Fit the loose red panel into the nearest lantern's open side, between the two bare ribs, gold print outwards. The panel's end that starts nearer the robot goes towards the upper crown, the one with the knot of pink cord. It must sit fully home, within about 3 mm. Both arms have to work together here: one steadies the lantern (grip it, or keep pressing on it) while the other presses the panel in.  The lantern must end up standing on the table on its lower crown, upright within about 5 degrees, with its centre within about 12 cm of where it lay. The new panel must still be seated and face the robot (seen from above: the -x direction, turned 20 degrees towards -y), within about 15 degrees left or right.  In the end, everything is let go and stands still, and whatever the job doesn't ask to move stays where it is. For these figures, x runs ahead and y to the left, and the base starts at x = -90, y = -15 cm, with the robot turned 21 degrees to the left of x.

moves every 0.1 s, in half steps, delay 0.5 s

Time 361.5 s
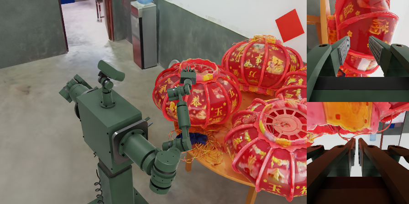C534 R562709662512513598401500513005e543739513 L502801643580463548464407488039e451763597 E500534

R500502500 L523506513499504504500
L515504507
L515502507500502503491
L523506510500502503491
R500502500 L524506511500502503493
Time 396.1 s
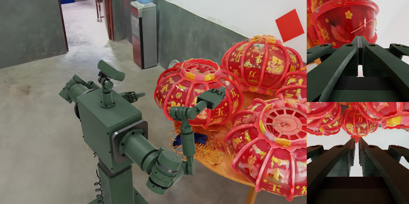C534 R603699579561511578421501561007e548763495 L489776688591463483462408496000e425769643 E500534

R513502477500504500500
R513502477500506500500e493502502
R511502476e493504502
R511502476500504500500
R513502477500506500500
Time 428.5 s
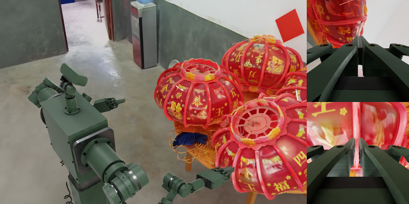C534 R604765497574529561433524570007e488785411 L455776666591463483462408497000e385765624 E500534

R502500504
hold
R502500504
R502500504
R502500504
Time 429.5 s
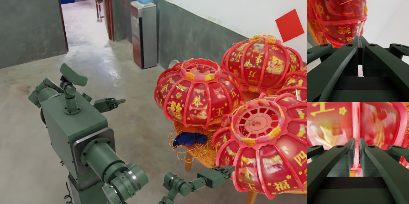C534 R605765499574529560433524570007e489785413 L455776666591463483462408497000e385765624 E500534

R499500504
R500500510
R500498513
R500498510
R501500506
R501500506
R499498507
R499498507
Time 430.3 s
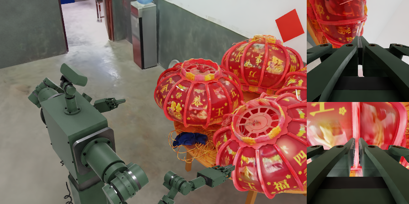C534 R605765501574529560433524570007e489785414 L455776666591463483462408497000e385765624 E500534

R501500506
R501500506
R501500506
R501498506
R501498506
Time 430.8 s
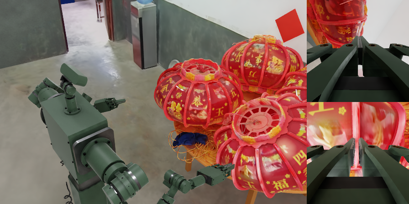C534 R605765503574529560433524570007e489785416 L455776666591463483462408497000e385765624 E500534

R501500506
R499500504
R499498504
R502498504
R502500504
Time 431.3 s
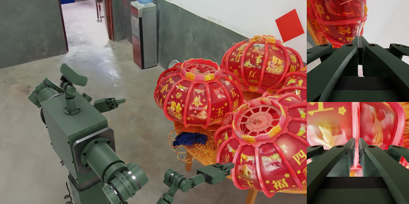C534 R605765504574529560433524570007e490785417 L455776666591463483462408497000e385765624 E500534

R499500504
R499500504
R501498506
R502498504
hold
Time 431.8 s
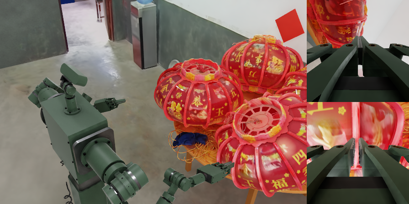C534 R605765505574529560433524570007e490785418 L455776666591463483462408497000e385765624 E500534

hold
hold
hold
R492496494
R484494488
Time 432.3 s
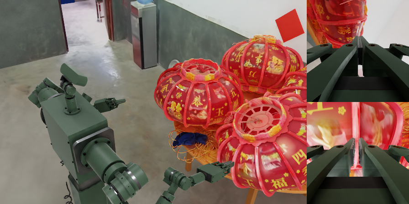C534 R605765506574529560433524570007e489785418 L455776666591463483462408497000e385765624 E500534

R484494482
R486496476
R487498475
R492498484
R494500485
R493500479
R492500478
R492498481
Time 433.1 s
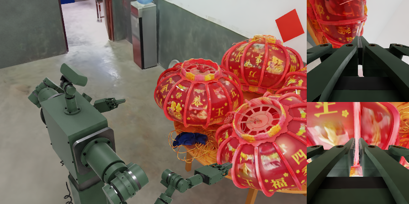C534 R601764501574529561433524570007e487785415 L455776666591463483462408497000e385765624 E500534

R494498482
R495500483
R496500489
R496500489
R496498489
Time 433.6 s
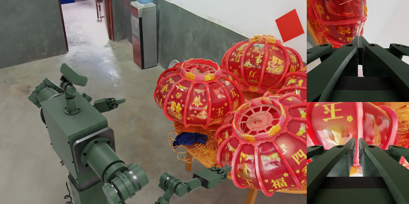C534 R599764496574529561433524570007e484785410 L455776666591463483462408497000e385765624 E500534

R497498490
R497500490
R497500490
R496498492
R498498493
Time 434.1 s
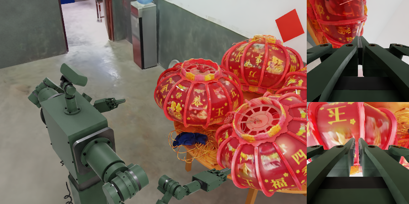C534 R598764493574529561433524570007e482785408 L455776666591463483462408497000e385765624 E500534

R498500493
R498500493
R498498496
R498498496
R498500496
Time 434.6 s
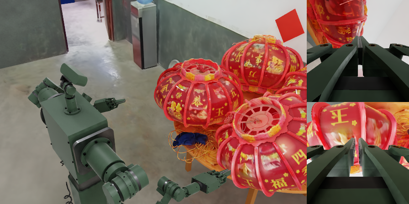C534 R597764491574529561433524570007e481784405 L455776666591463483462408497000e385765624 E500534

R498500496
R499498494
R499498494
R498498496
R498500496
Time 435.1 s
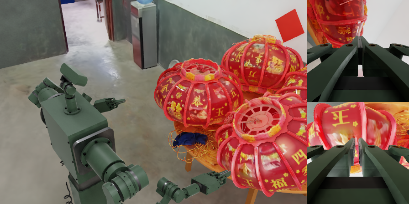C534 R597764490574529561433524570007e480784404 L455776666591463483462408497000e385765624 E500534

R498500496
R497498495
R498498496
hold
hold
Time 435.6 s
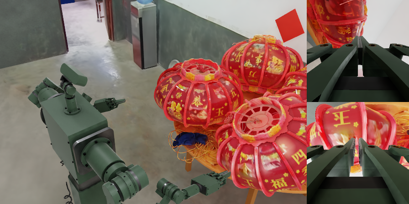C534 R596764488574529561433524570007e480784403 L455776666591463483462408497000e385765624 E500534

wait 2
R501500498500500500540 L500500500500500500540
R500500500500500500540 L500500500500500500540
R500498500500500500540 L500500500500500500540
R500498500500500500540 L500500500500500500540
R500498500500500500536 L500500500500500500540
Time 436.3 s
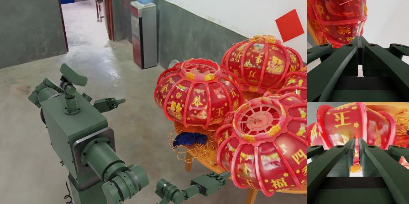C534 R596764488574529561433524570007e479784402 L455776666591463483462408497000e385765624 E500534

R500498500500500500524 L500498500500500500534
R500500500500500500510 L500498500500500500518
L500500500500500500507
hold
hold
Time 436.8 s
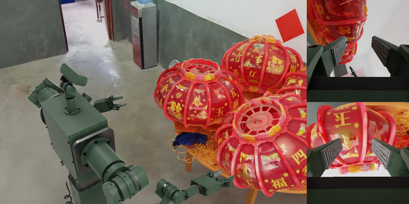C534 R596764488574529561433524570079e479784402 L455776666591463483462408497073e385765624 E500534

hold
hold
hold
hold
hold
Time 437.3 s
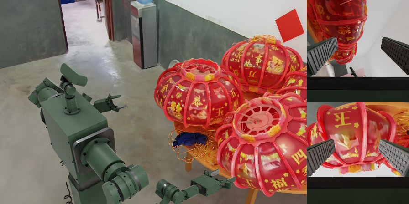C534 R596764488574529561433524570084e479784402 L455776666591463483462408497083e385765624 E500534

hold
hold
hold
hold
hold
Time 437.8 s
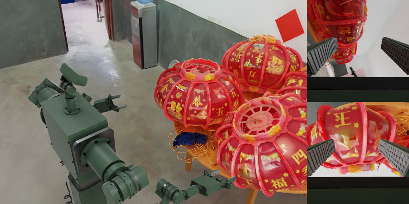C534 R596764488574529561433524570084e479784402 L455776666591463483462408497083e385765624 E500534

hold
hold
hold
hold
hold
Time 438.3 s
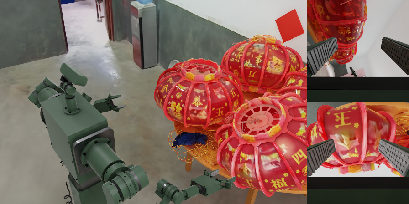C534 R596764488574529561433524570084e479784402 L455776666591463483462408497083e385765624 E500534

done
